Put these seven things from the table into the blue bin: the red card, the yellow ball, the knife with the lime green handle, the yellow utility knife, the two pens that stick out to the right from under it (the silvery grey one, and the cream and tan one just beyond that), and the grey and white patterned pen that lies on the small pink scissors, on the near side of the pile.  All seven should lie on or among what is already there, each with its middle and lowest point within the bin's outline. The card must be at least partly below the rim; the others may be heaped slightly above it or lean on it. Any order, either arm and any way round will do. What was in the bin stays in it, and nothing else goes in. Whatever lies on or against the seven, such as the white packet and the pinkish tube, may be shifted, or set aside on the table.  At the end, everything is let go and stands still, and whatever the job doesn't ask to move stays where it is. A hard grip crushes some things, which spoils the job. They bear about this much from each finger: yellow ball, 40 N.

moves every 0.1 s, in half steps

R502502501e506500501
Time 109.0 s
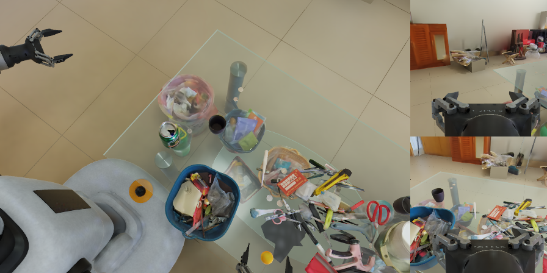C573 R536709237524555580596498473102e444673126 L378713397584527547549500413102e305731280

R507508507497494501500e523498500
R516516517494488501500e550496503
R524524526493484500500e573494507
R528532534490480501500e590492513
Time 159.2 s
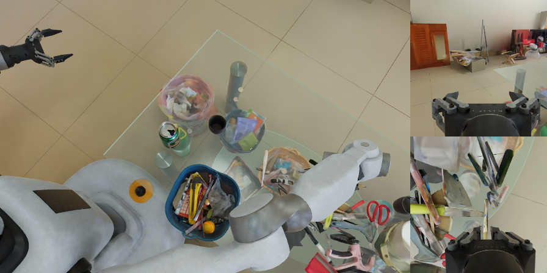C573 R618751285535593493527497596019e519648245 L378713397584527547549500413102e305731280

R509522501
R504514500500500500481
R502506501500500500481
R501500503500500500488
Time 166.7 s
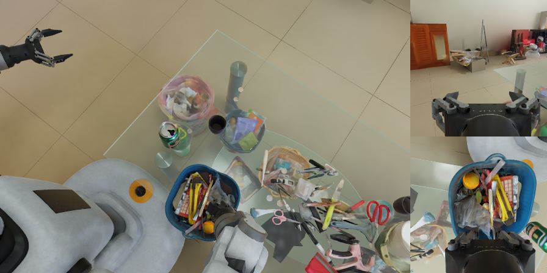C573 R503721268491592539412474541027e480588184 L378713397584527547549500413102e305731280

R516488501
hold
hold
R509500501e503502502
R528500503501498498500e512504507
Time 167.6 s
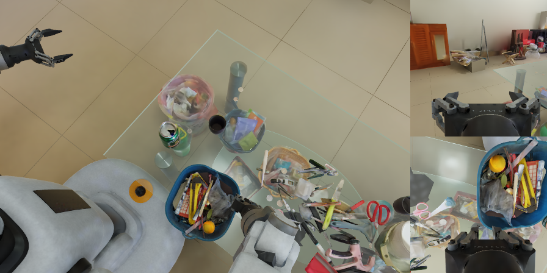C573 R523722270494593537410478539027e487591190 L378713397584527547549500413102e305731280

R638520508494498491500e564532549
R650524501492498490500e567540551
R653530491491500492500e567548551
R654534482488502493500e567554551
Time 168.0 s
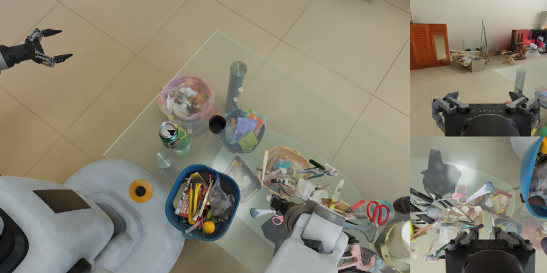C573 R547726270498595533409485538027e498597198 L378713397584527547549500413102e305731280

R652538471488502493500e563558546
R642538463488502493500e558562540
R632538454486504492500e552562534
R616534452486506492500e543558529
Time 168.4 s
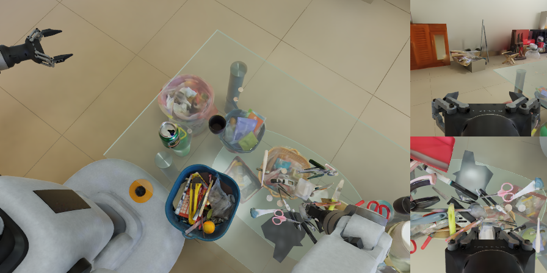C573 R578733261504597522409494540027e510609207 L378713397584527547549500413102e305731280

R598528452487506494500e537552523
R577524456490504496500e529546518
R559518466493504496500e521536511
R535512477495502497500e513522506
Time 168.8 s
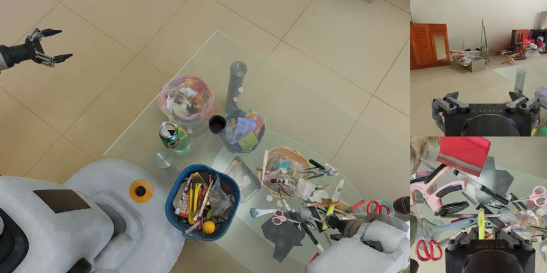C573 R591737254507598516409500542027e515617210 L378713397584527547549500413102e305731280

R514506492e505510503
hold
hold
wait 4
R499524502
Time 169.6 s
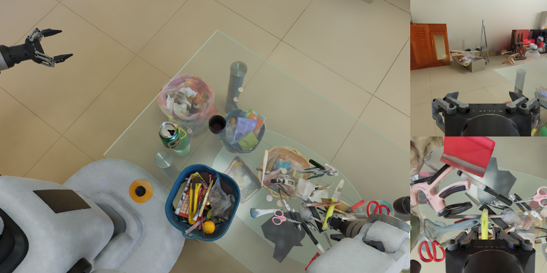C573 R593739253508599515410501543027e516619210 L378713397584527547549500413102e305731280

R501550503
R497550501
R497536501e507514528
R501524506e503508530
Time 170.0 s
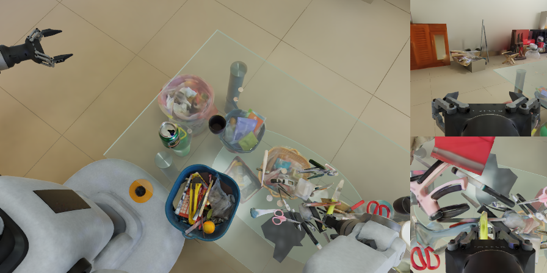C573 R592747254507598516410500543027e518622213 L378713397584527547549500413102e305731280

R504524498
R502514497500502500473
R500504500500500500473
R500500500500500500483e499500509
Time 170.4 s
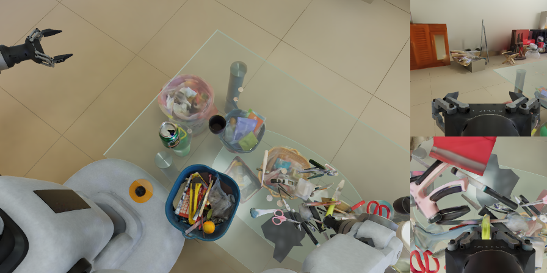C573 R593749253507598516410500543017e519623215 L378713397584527547549500413102e305731280

R502500501500500500484
R501500498500500500484
R500500500500500500484
R501490494
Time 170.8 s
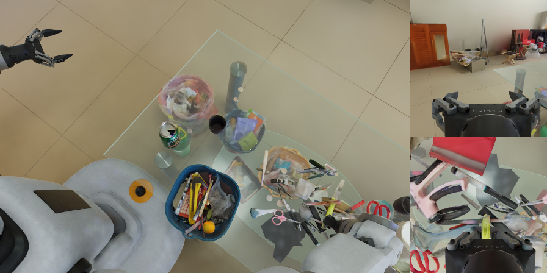C573 R593749253507598516410500543017e518623215 L378713397584527547549500413102e305731280

R503480488
R509474475
R511476467
R512460470e490480501
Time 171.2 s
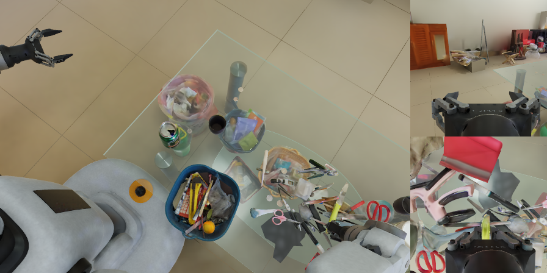C573 R594744249506599516410499543017e517620213 L378713397584527547549500413102e305731280

R511444479e484470507
R489424495
R464416506
R447424514
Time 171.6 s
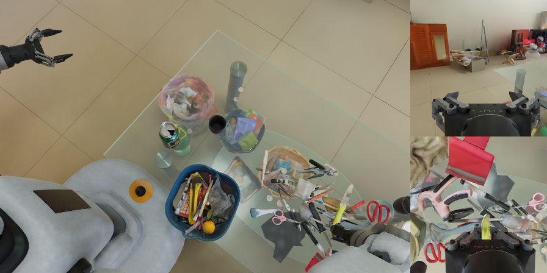C573 R590731248507599516410500543017e512611212 L378713397584527547549500413102e305731280

R445438513
R464466506e469460509
R486486503e485482517
R499500494
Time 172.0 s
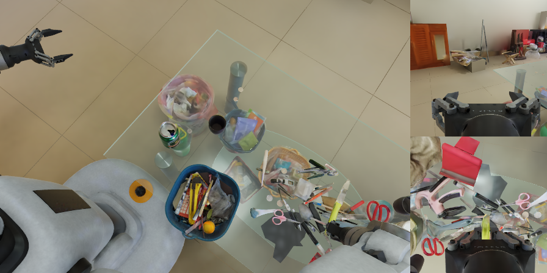C573 R585724249508598516410500543017e506604212 L378713397584527547549500413102e305731280

R498504499
hold
hold
hold
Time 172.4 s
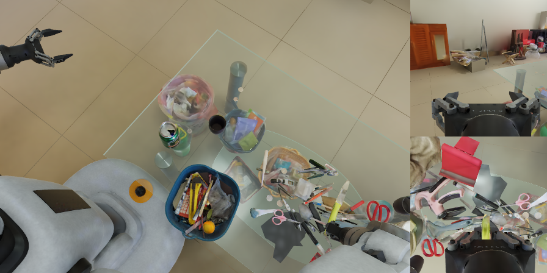C573 R584725249507598516410500543017e506604212 L378713397584527547549500413102e305731280

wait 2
R493500500500498500490e497496501
R472500504499492502490e490488494
R443500509500486504490e481478486
R413500515501478506490e471470478
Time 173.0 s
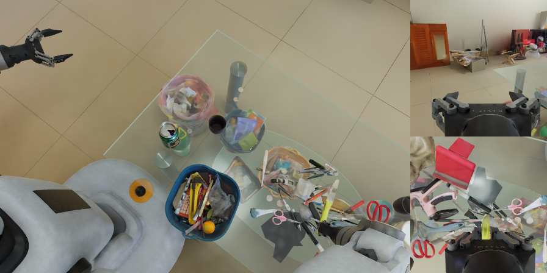C573 R577725250504599516407498537017e503601211 L378713397584527547549500413102e305731280

R388498518503472507490e462462470
R365498518504468509490e455458463
R349496517504464509490e451458458
R336494514505460508490e444458454
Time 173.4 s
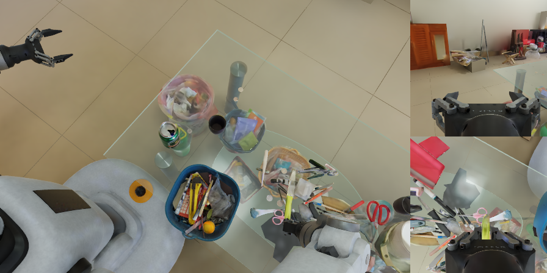C573 R550725253495598517401492513017e495593204 L378713397584527547549500413102e305731280

R329492510506458509490e442462450
R331494504506460509490e442466450
R338494499507462507490e445472452
R353494494507464504490e448478454
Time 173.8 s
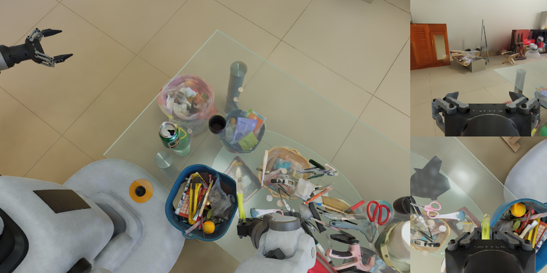C573 R518724253485597519402488485017e485587195 L378713397584527547549500413102e305731280

R376494492505470503490e456484461
R404496492505478503490e467490470
R442498495503486502490e481494481
R479498496e493498493
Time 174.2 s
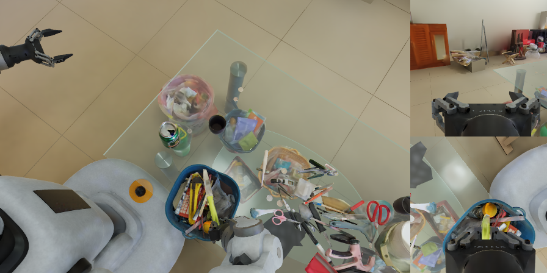C573 R501724252480596519405486471017e479585190 L378713397584527547549500413102e305731280

hold
hold
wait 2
R493518500
R485536502
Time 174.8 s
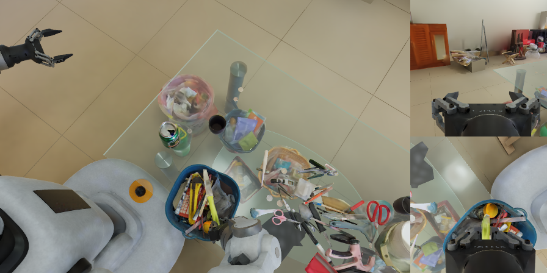C573 R501726252481596519405487471017e479585190 L378713397584527547549500413102e305731280

R478538501
R481530500
R490524501
R492524502
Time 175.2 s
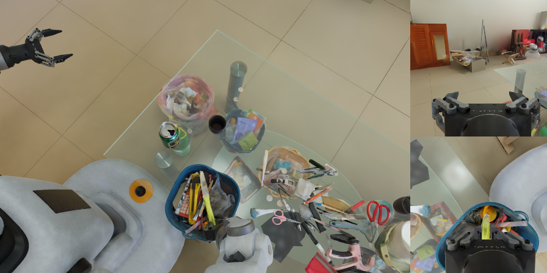C573 R499732252481596519405487471017e483587192 L378713397584527547549500413102e305731280

R494514501499500502514
R494506501499500502513
R499502502500500500511
hold
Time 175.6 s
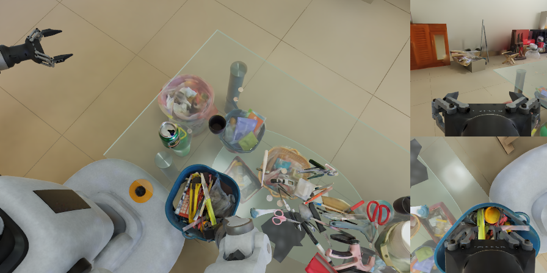C573 R498733252481596519405487471028e485588192 L378713397584527547549500413102e305731280

hold
hold
hold
R497482501
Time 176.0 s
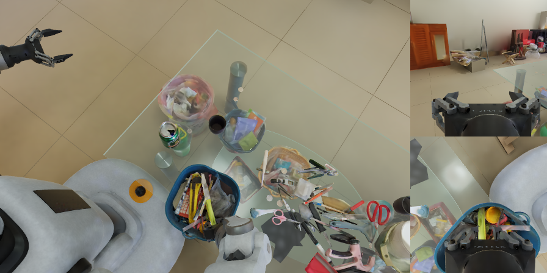C573 R498732252480596519405486471028e484587192 L378713397584527547549500413102e305731280

R497464501
R504446500501500498532
R507438500501500498532
R509430501501500498523
